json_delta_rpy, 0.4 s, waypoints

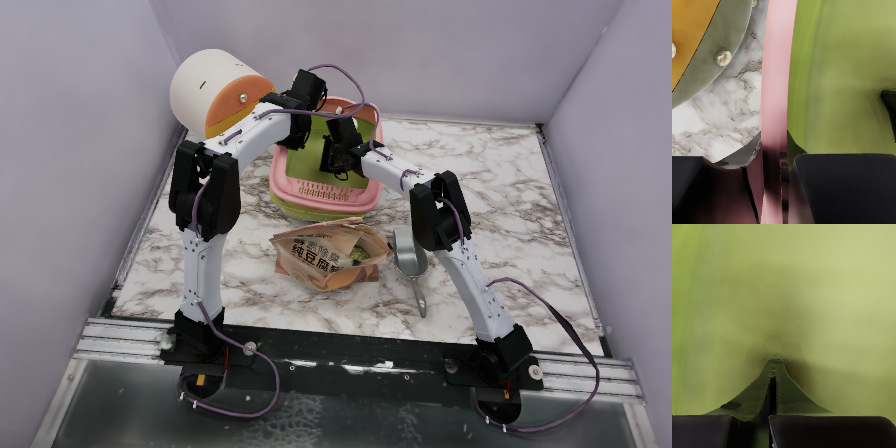R 524 106 22, 62 42 -66, 19 -90 -40, 0. L 494 202 140, 64 28 -71, 3 -94 -35, 11. Camera -184 27 827, 54 3 -84, 7 -100 1

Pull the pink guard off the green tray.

{"right": {"position": {"x": -1.8, "y": -1.7, "z": -6.8}, "rotation": {"roll": -0.9, "pitch": 0.8, "yaw": 0.0}}, "left": {"position": {"x": 0.9, "y": 1.3, "z": 6.4}, "rotation": {"roll": 0.5, "pitch": -0.5, "yaw": 0.6}, "grip": 0.00}}
